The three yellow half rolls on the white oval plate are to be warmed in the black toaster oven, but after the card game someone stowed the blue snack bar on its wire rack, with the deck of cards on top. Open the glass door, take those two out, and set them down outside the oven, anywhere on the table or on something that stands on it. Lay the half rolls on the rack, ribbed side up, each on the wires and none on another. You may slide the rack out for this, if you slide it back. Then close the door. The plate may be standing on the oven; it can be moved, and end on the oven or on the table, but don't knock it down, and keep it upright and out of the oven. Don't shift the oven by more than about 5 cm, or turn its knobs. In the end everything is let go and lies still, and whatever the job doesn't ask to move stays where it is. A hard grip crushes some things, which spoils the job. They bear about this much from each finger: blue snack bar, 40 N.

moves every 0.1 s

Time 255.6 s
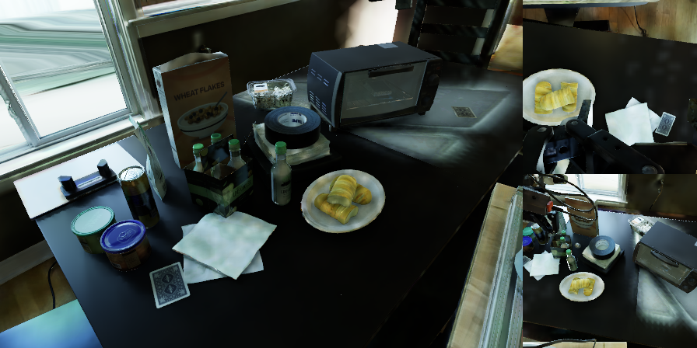C537 R540526372498595469436475427088e631452315

R504504510501501500460
R508509520501502500460
R516518542503504499460
R524525561504505498460
R529531575505507497460
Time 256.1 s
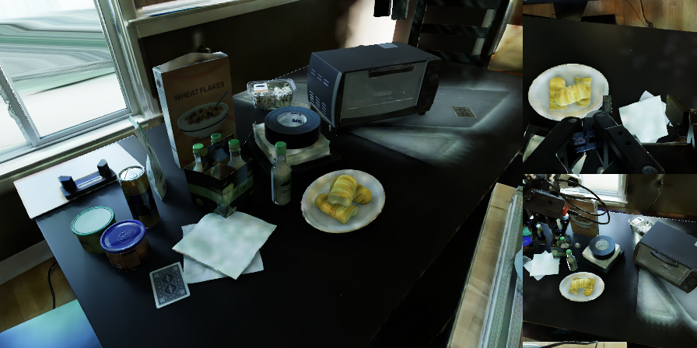C537 R545530383497596472432478430050e629451317

R531533582506509497460
R531532585507510496460
R531530586508510496464
R530526587508511495474
R530525588508512495484
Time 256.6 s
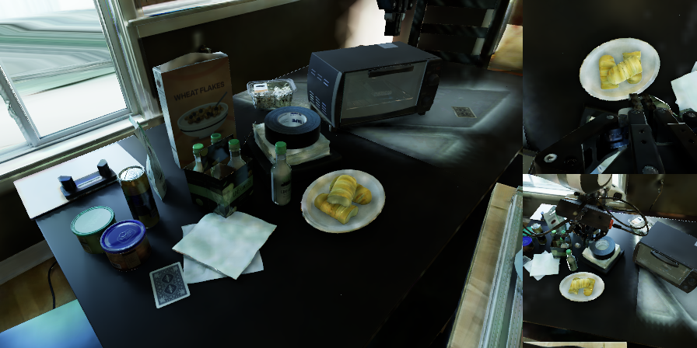C537 R557543413497598481421486440003e620449326

R530524590509512494494
R530524591509512494500
R531524591509513493500
R531524592509513493500
R532524593509513493500
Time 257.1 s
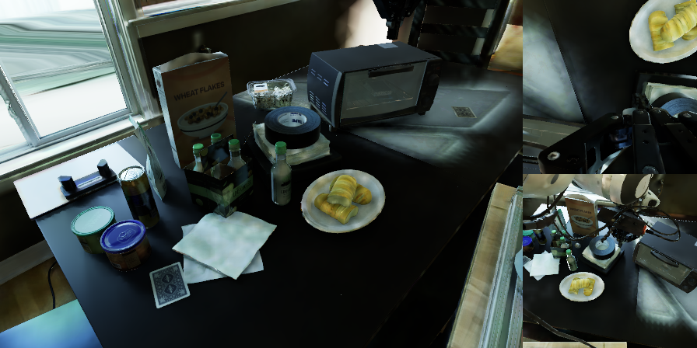C537 R568552443499600493411496454000e608450341

R532524593508513493500
R532525593508513494500
R530526593507513495500
R527527588506511496500
R524529584505510496500
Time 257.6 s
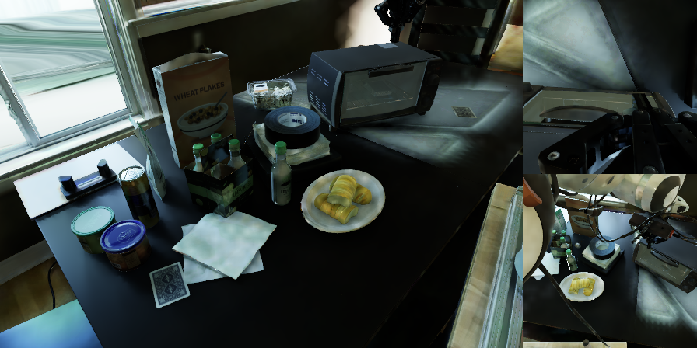C537 R581562474505600502405506469000e597456360

R518531569504507497500
R512533556504505498500
R505527537502502499500
R501521523
R499509514
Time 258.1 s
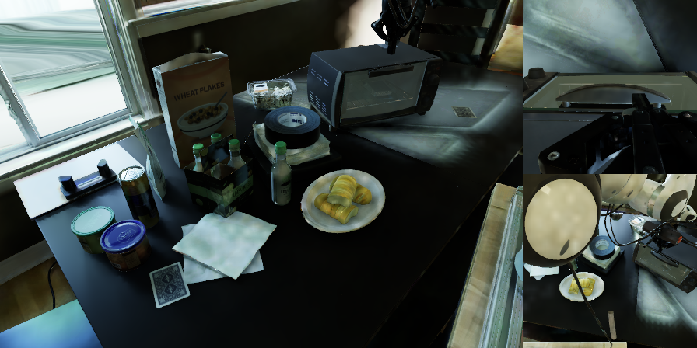C537 R585574488509599504404510475000e591466374

R498501510
R498496508
R498495507
R499496506
R499497505
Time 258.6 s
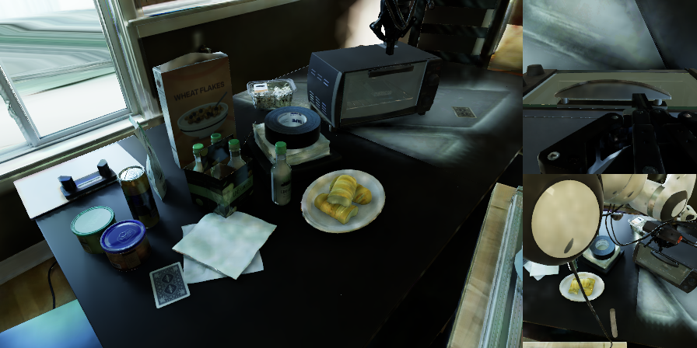C537 R585574489509600505404510475000e590466375

R500498504
R500499502
hold
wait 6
R501509499
R503518499
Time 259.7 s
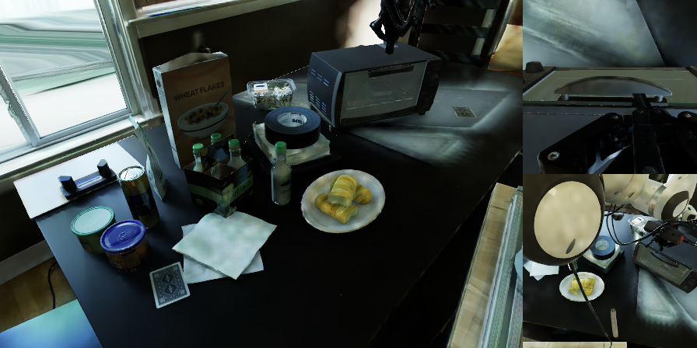C537 R585575490508600505404509474000e590467375

R504526499500499500500
R504532500
R503528499
R502523498
R500515498
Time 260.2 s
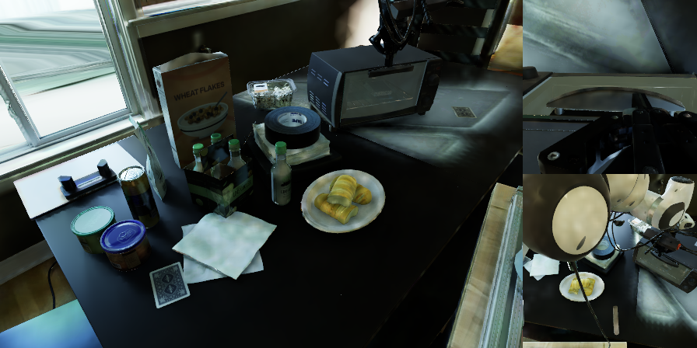C537 R586584490509600504404509473000e589470378

R500509498
R500506498
R500505498
R500506497
R500507497
R500508496
R500509496
R501510492
R502511488502499501500
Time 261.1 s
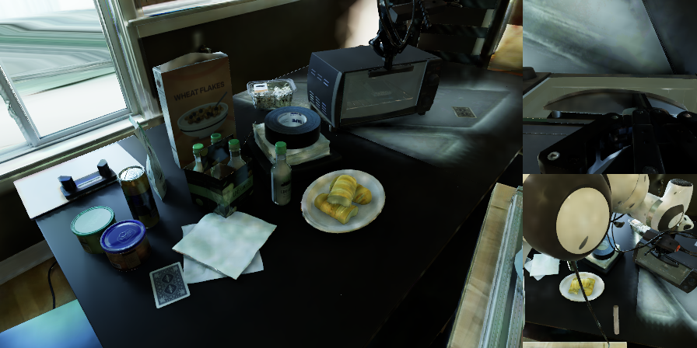C537 R586585491509600504404509473000e589470379

R504512480503499502500
R507514471504500502500
R510518460503500502500
R513521450502500501500
R515526442502499501500
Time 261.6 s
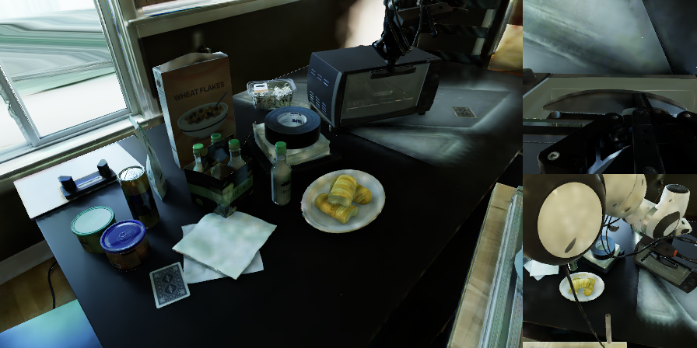C537 R587586487506599511404508474000e591466375

R516531437
R516537436502499500500
R516541437
R514545443503498498500
R513546450503498498500
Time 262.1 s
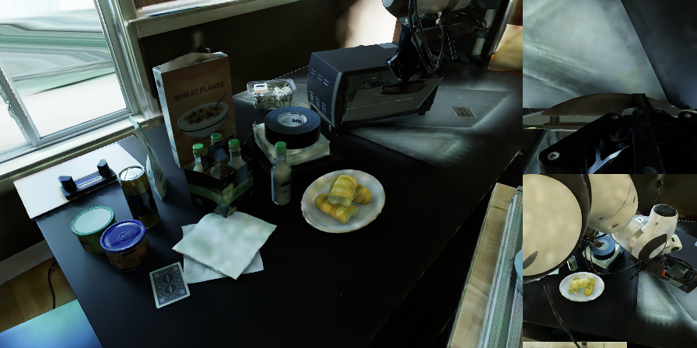C537 R592595469503599513404506474000e595461368

R510544460504498498500
R507541469505498499500
R502515481505498499517
R499491489504499500517
R488474505505499500514
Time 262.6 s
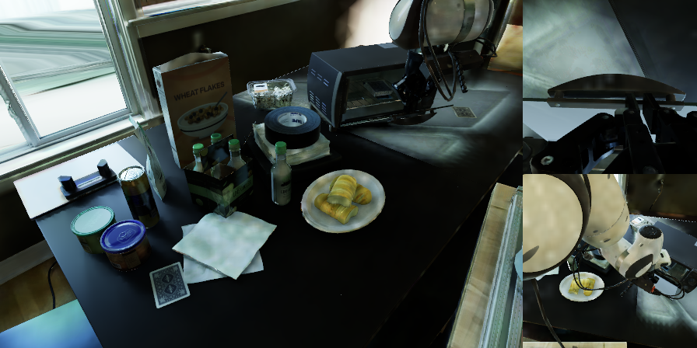C537 R595604460505599516404509473015e594461368

R479464516506499501500
R473470526509499501500
R471481532511499500500
R474491533512499499500
R476503536514498498500
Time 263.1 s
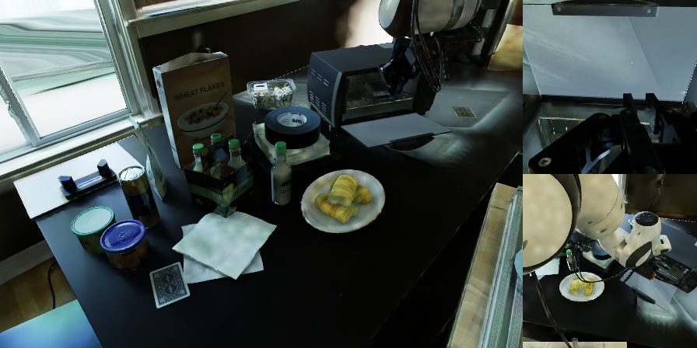C537 R586595471502596528404510473017e592461367

R478512539515498498500
R479516539515498498500
R479521540516498499500
R480521538515499499500
R482521535514499500500
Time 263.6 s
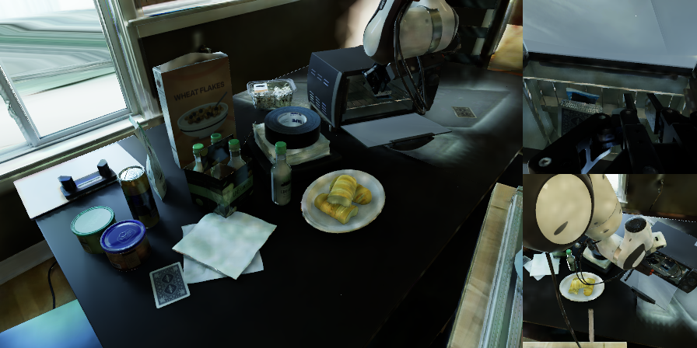C537 R579600485503589545406518472017e585469375

R486516527510500500500
R488514523508500501500
R490510520507500501500
R491508517506500502500
R492507514505500502500
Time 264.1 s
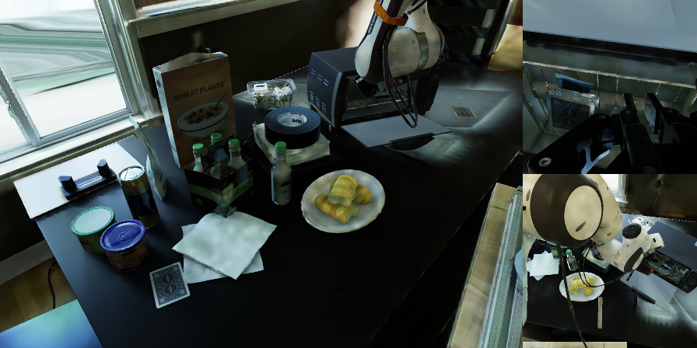C537 R576605493503585553406521472017e580476381

R493507512504500502500
R493505510504501502500
R493505509504501502500
R493505508504501502500
R493506507503500502500
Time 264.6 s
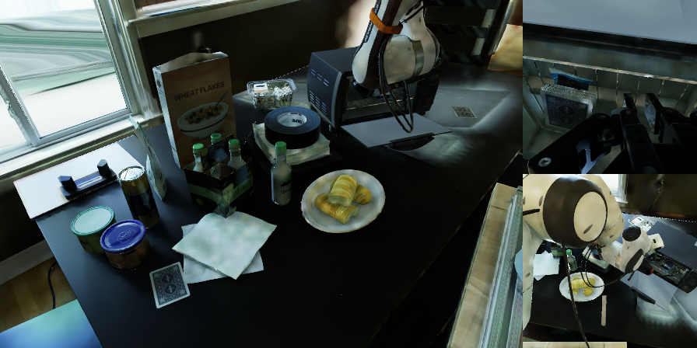C537 R575608496503583555406522473017e579480383

R494504505
R494502503
R495500502
R495499501
R495498500
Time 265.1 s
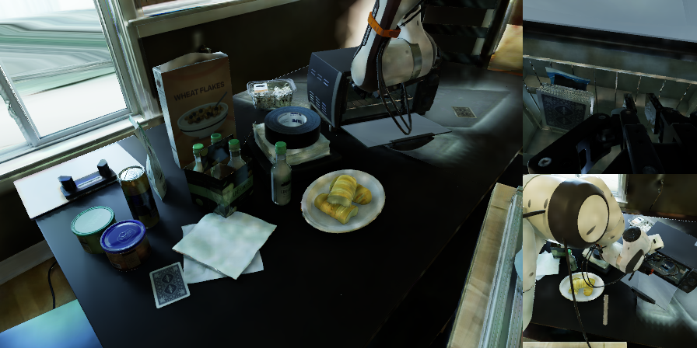C537 R574609497503583556406522473017e578482385

R496499499
R497499499
R498499499
hold
hold
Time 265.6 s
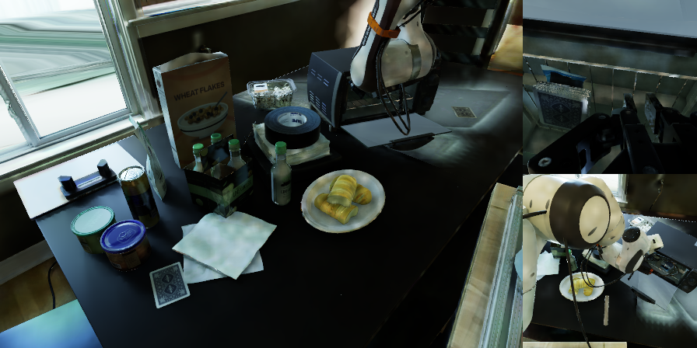C537 R574608498502582557406521474017e579482385

R500500498
R500500498
R501500498
R501500498
R501500498
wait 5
R499503505
R498508511
R499516515
R499524519
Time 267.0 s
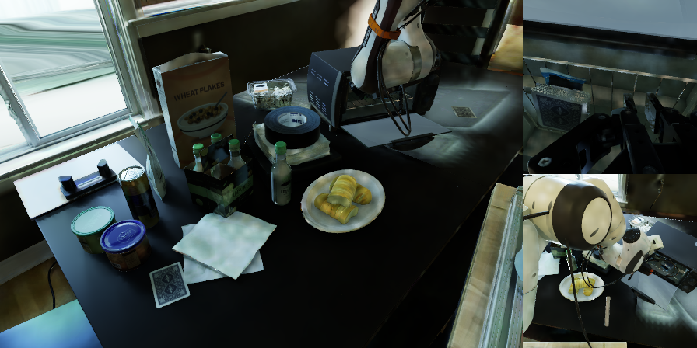C537 R574610498502582557406520473017e579483386

R501531519
R502535517
R501530515
R500524513
R499516509
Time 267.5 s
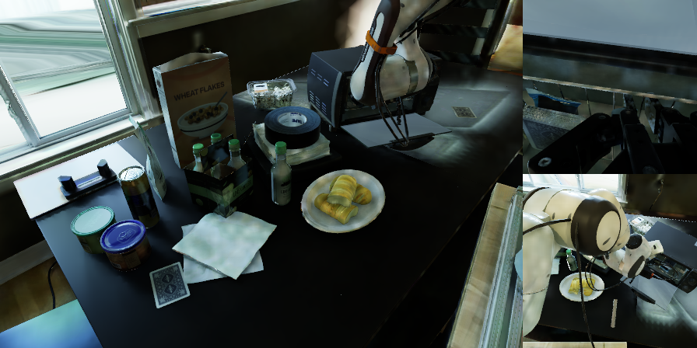C537 R575619501502582557406520473017e579490391

R499510504
R501506498
R502505492
R505504480499501499500
R508504468497501499500
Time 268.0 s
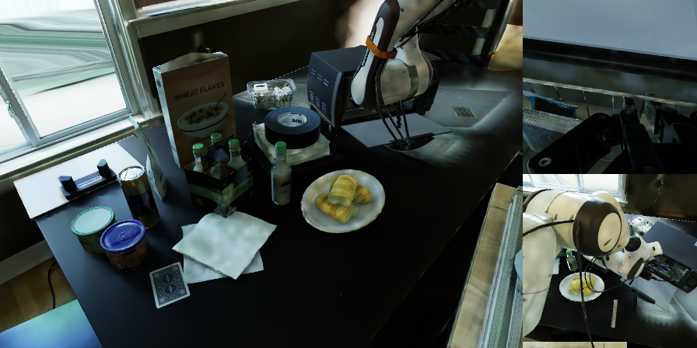C537 R575620499502582557406521473017e579490391

R511503457494501498500
R513499451493502498500
R513495448492502498500
R513492446492502497500
R514492446492502497500
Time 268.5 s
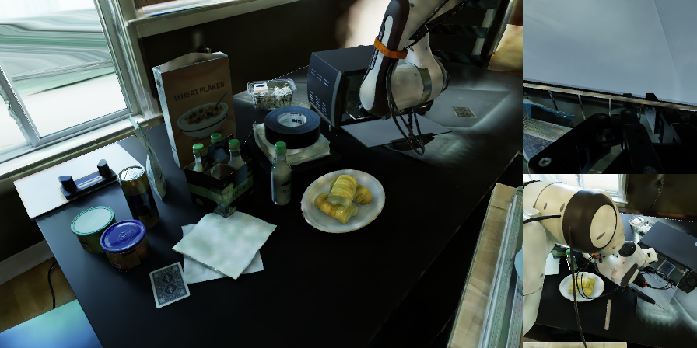C537 R579622485504585552406520473017e579485388

R514491447492502497500
R512492456493502498500
R511492465495502498500
R508493476496502498500
R506494484497502498500
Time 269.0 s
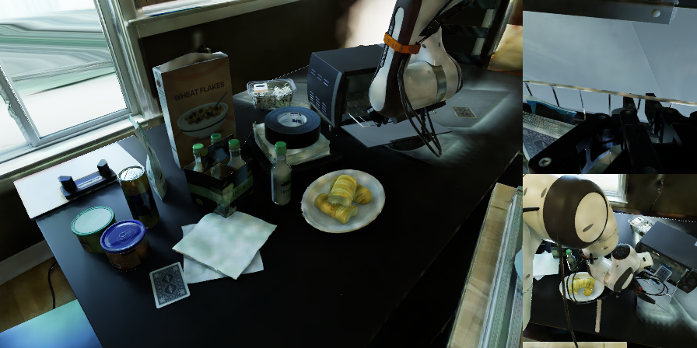C537 R582621473505588548406520472017e579479383

R503489489497502499500
R500483491498502499500
R498471492498502499500
R495460492498502499500
R497454495495502500540
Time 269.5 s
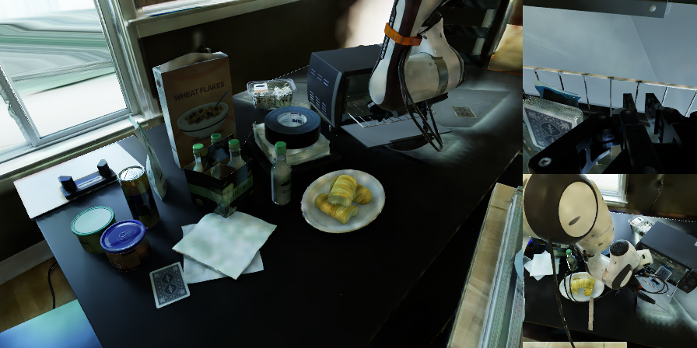C537 R581615472506588548406521473019e579474378

R500452498491502501540
R513455507485502504540
R524457517481502505540
R534465527479501506540
R535474532480501507540
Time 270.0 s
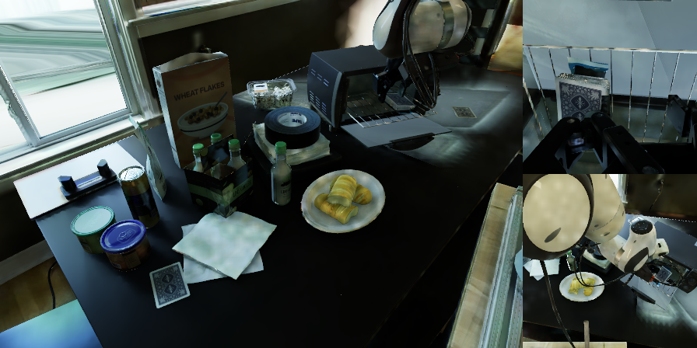C537 R588601476504595530404513473062e589465372

R526485527484500506531
R516498522487500506522
R508507518489499505512
R504513517490499504500
R502513516492499503500
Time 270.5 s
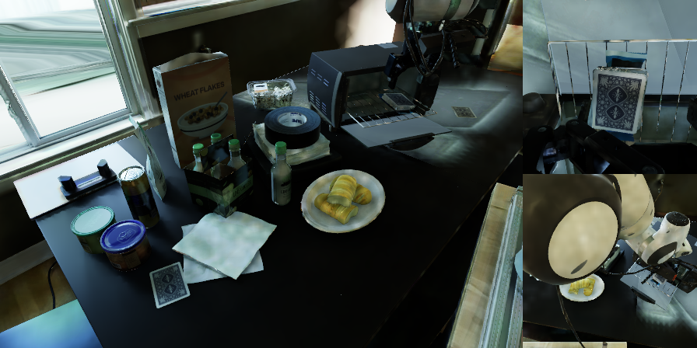C537 R598598482500599516404505473088e597466377

R500515515494500503500
R498514513495500503500
R497514511496499503500
R496513510496499503500
R496511509496499503500
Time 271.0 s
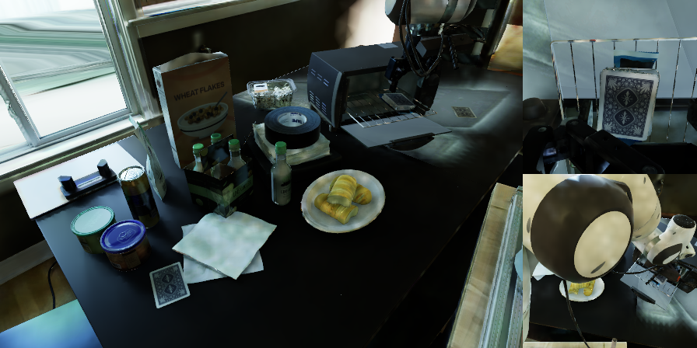C537 R600602484500599512404503474088e597470381

R495511508497499503500
R494511508498499503500
R494509507498499503500
R493507506498499502500
R494504506
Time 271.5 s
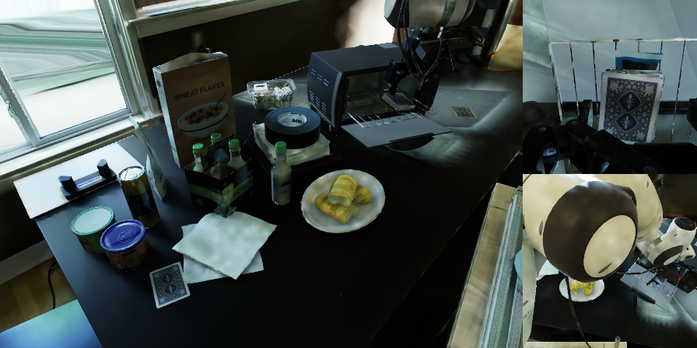C537 R600605485499599511404502473088e597472383

R493503506
R494502505
R494502505
R495503504
R496503503
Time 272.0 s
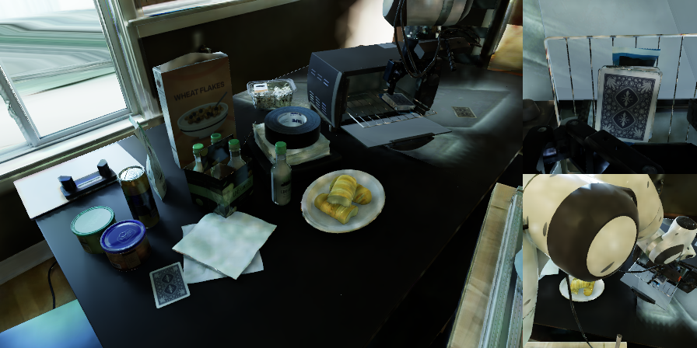C537 R599605486498599510404501473088e597472384

R498502502
hold
hold
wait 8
R504502502500503500500
R507506505500505500500
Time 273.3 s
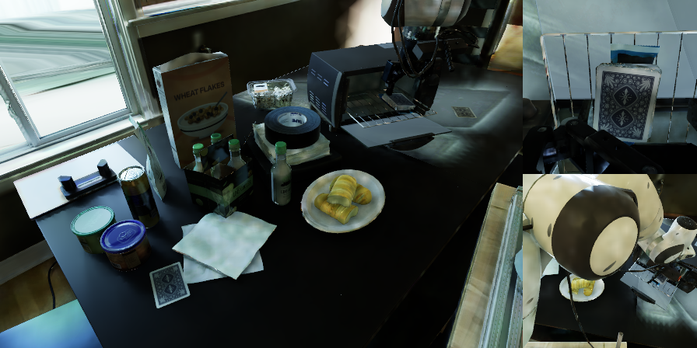C537 R599606487497599510404500473088e596474385

R508512507500508500500
R507518509500510500500
R505524509500508499500
R504529510501506499500
R503527511501504499500
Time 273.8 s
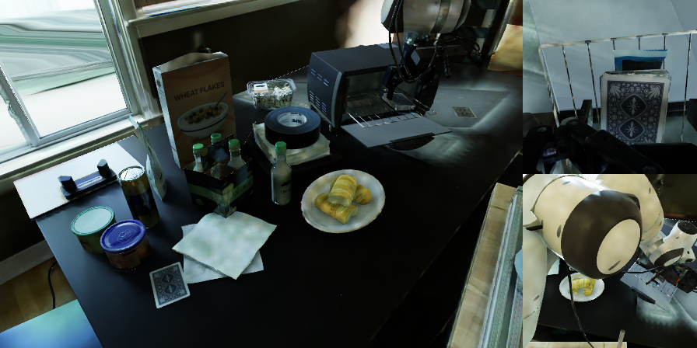C537 R600611487497600508402499480088e596476387

R502524511502503499500
R501517511502503499460
R501511510502502500460
R500507509502502500460
R500505509502502500460
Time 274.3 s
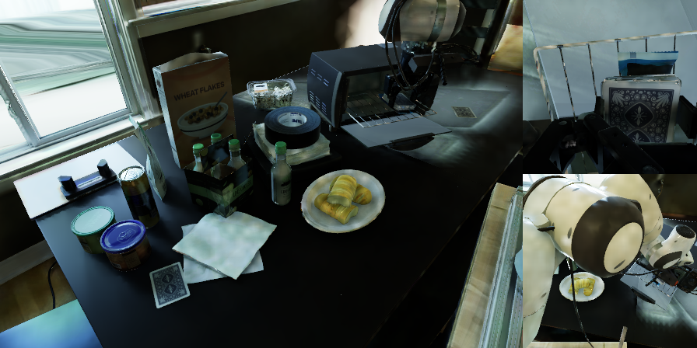C537 R601615488498600508402500480067e595479389

R500504508502502500460
R500504507502502500460
R501494504502502500460
R502484500
R504476487
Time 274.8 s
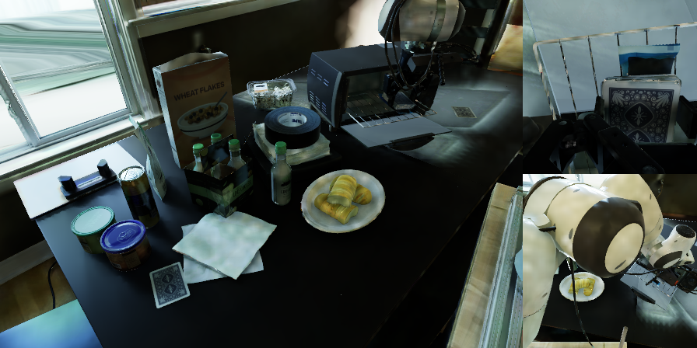C537 R601614489498600510402500482067e595479389

R507469475
R513471448
R518475424499499499490
R521487405497496499490
R521496394496493499490
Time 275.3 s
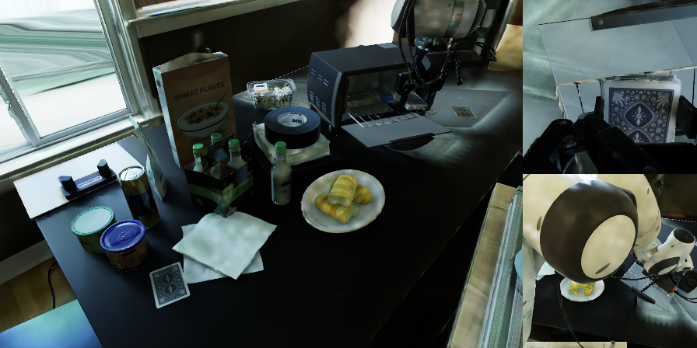C537 R606610475498600509401499484067e598471382

R519507393496491499490
R518515395496490498490
R515527406497491499490
R512537417497492499490
R506543443498494500490
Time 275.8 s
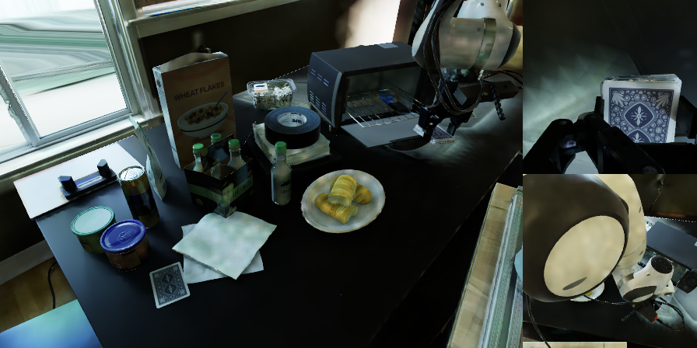C537 R612622443500600503403500476067e601465376

R502547465499496500490
R499543487500497500490
R498538499
R499529504
R499521506
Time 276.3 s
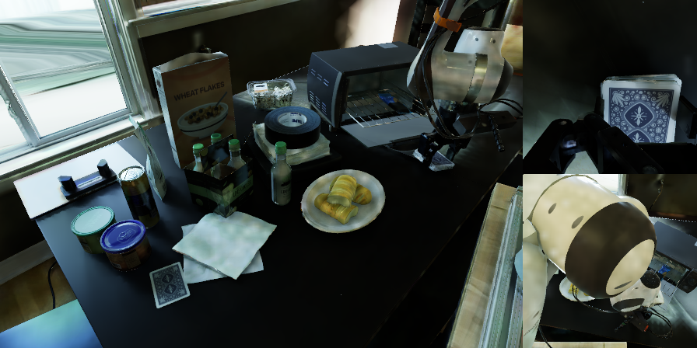C537 R612636437500600502403500475067e603473385

R500512505
R500505503
hold
hold
R500502499
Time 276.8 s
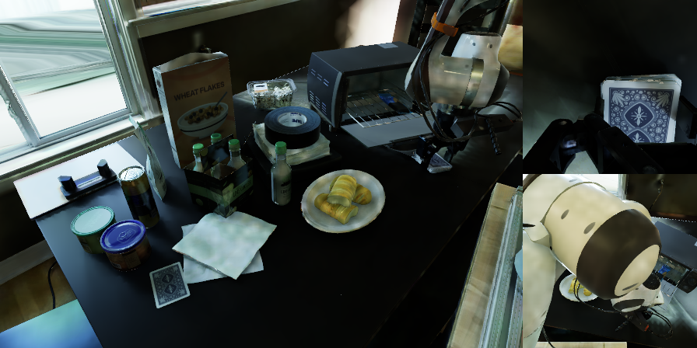C537 R612638438500600503403500474067e603475387

hold
R500502499
R500502499
R500502499
R501502499
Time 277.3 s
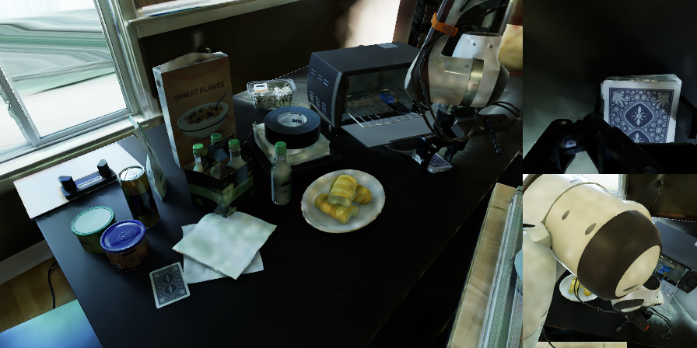C537 R612638438499600503404500473067e604475387

R501501499
R501501499
R501501498
R501501498500500500514
R501501498500500500513
R501490498500500500513
R500478499500500500506
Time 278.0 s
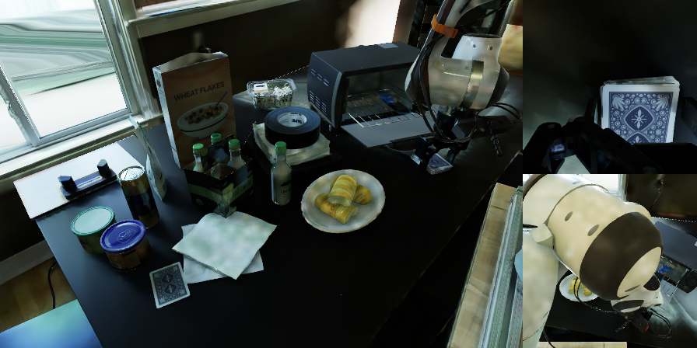C537 R612639438499600503404500473079e603474387

R498456507500500500486
R496437513500500500486
R488423529501500501486
R480417543501501502495
R476423556502502503500
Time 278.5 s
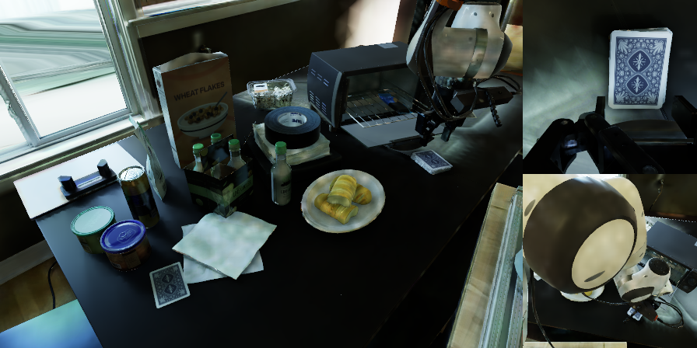C537 R610622449500600506404501471065e600467379

R476433563502502503500
R479447567
R481457570500502500500
R484470566500502499500
R487482563
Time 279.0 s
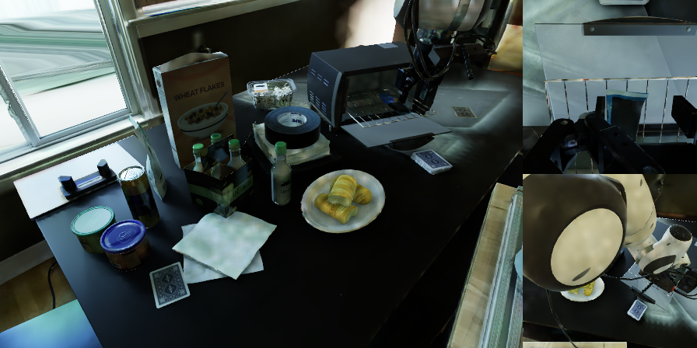C537 R601604475495599511404498472065e598467377

R491498549498501498500
R495509538498501497500
R498514523498502497500
R500514512498502498500
R500506505498502499500
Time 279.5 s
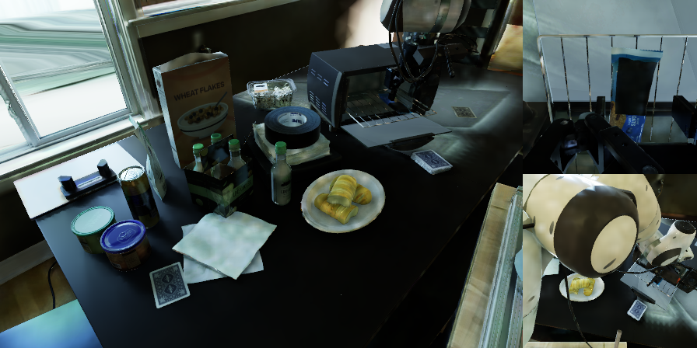C537 R599609486497599511404500471065e595474385

R499498503
R499492502
R499489501
R499489500
R499490500
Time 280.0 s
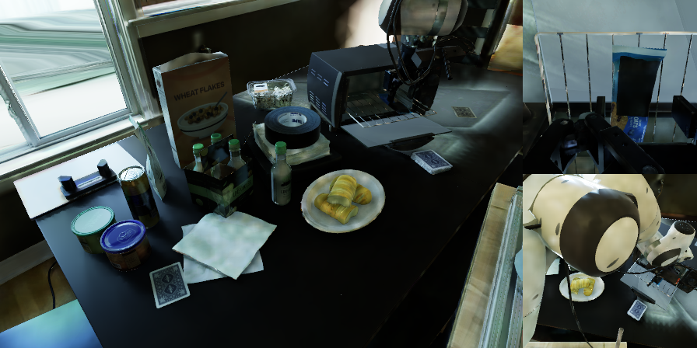C537 R598610488497599511404501471065e595476386

R500491499
R500492497
R501493496
R501494496
R502496496
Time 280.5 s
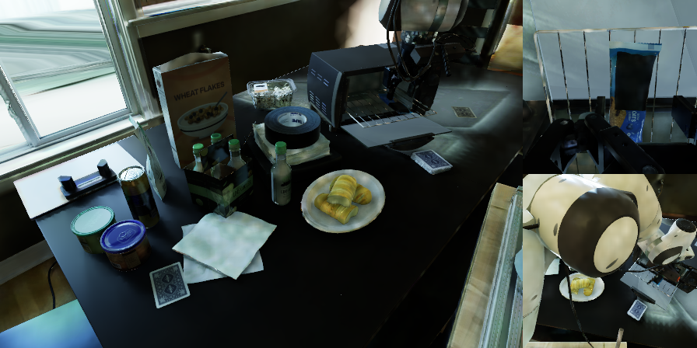C537 R598608488497599510404499473065e595475386

R502498496
R502500497
R502501497
R501502497
R501501498
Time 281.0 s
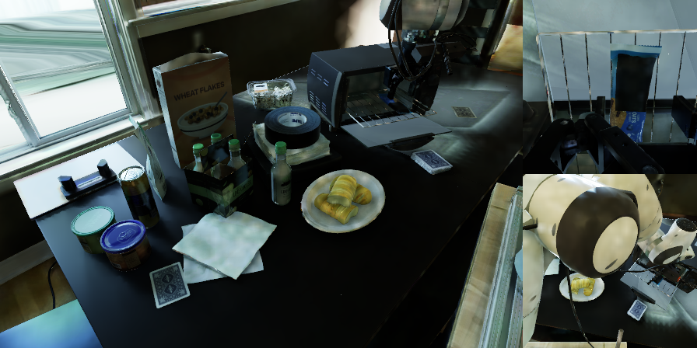C537 R598608487497599510404500473065e595475386

hold
hold
hold
hold
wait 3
R499504505503500500500
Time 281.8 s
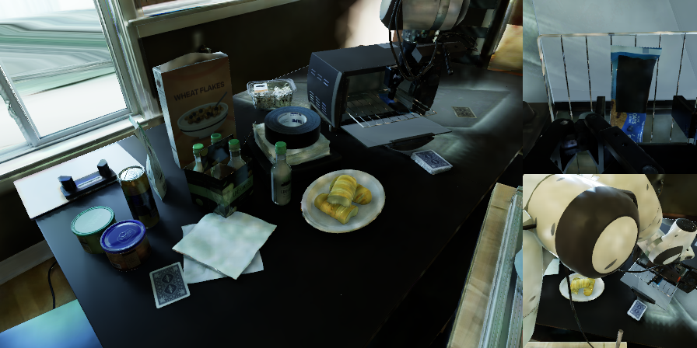C537 R599608487497599510404500473065e596475385

R499507510506501501500
R498512512509501502500
R496517512511501504500
R495524512509501504500
R497530511507500504500
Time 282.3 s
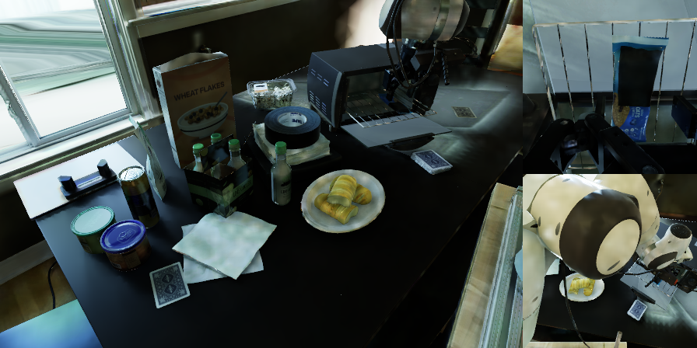C537 R598610490496598520403501474065e596475386

R498530511505500503500
R498528512503500502500
R498521511502500502460
R497515511501499502460
R497511512502499502460
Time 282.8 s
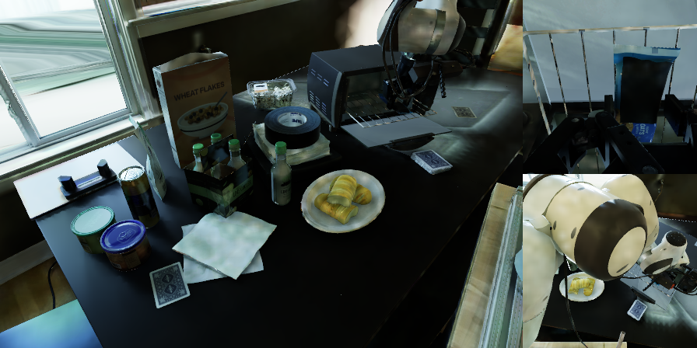C537 R598616490496598522403502475047e596478389

R497509513502499503460
R497508512502500503460
R498508511501500502460
R498498508501500502460
R499489506501500502460
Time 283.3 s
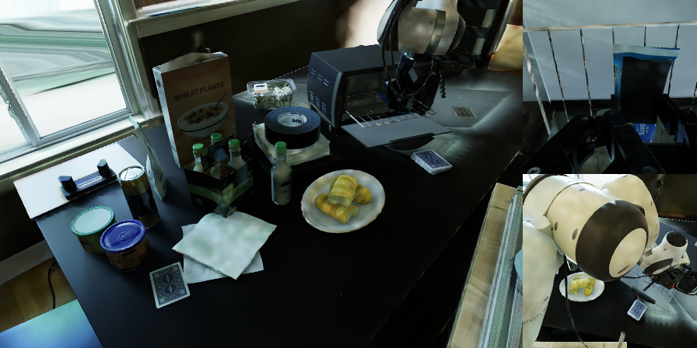C537 R598616490495597523403501475040e597478388

R499479495
R500471483
R499471456
R498475431
R496485412
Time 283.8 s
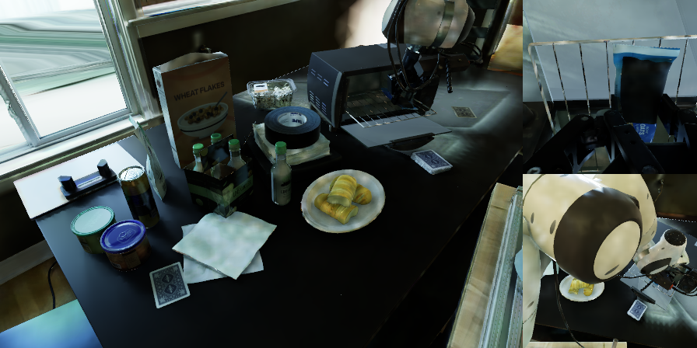C537 R598610482495597523403501475040e598471382

R494494402498499500490
R492503398497499500490
R490508400496498500490
R489514404495498500490
R490518409494498499490
